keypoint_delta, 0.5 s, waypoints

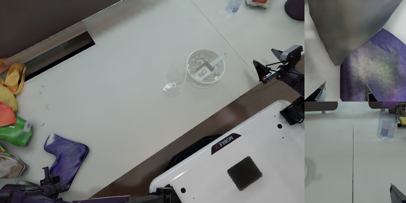R 437 686 381, -53 25 81, 84 5 54, 92. L -341 777 -106, -13 99 -5, -29 1 96, 39. Camera 799, 0 96 29, 100 0 0

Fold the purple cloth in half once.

L500508498512500465489501540
